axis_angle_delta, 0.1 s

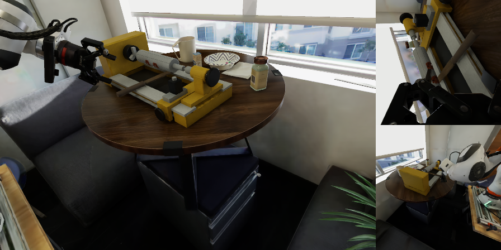R 517 65 117, 58 -66 -48, -27 40 -87, 89. Camera 218 -588 370, 54 59 -60, 67 -73 -11

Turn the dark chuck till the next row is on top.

position: 1.1 0.4 1.8; rotation: 0.44 0.52 0.74 14.3
